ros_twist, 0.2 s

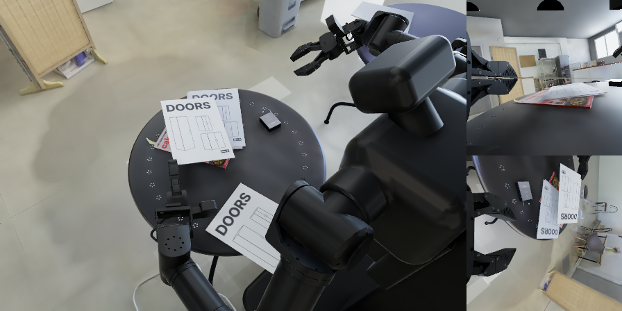R 534 -353 137, 52 60 -61, 81 -56 14, 63. L 503 244 100, 86 -51 -4, 5 17 -98, 2. Camera -59 484 981, 43 -38 -82, -66 -75 0

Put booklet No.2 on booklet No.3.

right_twist: {linear: {x: 0.000, y: 0.000, z: 0.000}, angular: {x: 0.00, y: 0.00, z: 0.00}}
right_gripper: {position: 0.063}
left_twist: {linear: {x: 0.044, y: -0.071, z: -0.016}, angular: {x: -0.01, y: 0.07, z: -0.12}}
left_gripper: {position: 0.000}
